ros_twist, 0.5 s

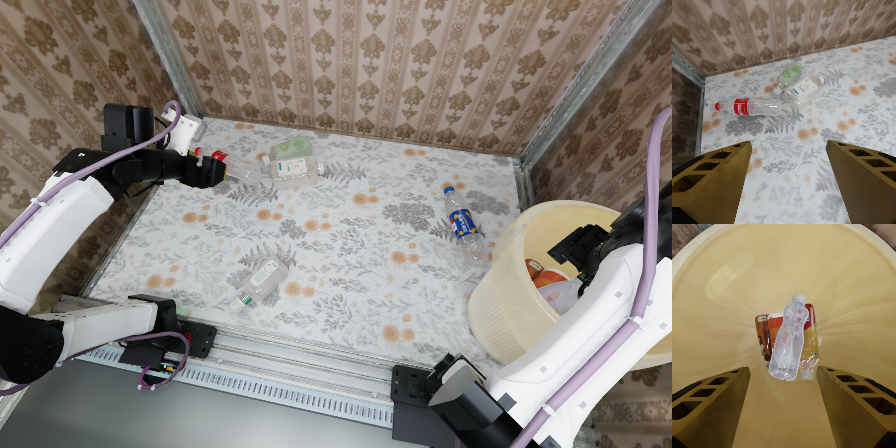R 170 -451 305, 30 -34 -89, -72 -70 2, 68. L 328 275 245, 73 -19 -66, -25 -97 0, 76. Camera -92 -100 751, 53 10 -84, 19 -98 0

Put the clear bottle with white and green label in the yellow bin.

right_twist: {linear: {x: 0.010, y: 0.091, z: 0.078}, angular: {x: -0.09, y: -0.18, z: 0.65}}
right_gripper: {position: 0.090}
left_twist: {linear: {x: 0.000, y: 0.000, z: 0.000}, angular: {x: 0.00, y: 0.00, z: 0.00}}
left_gripper: {position: 0.076}
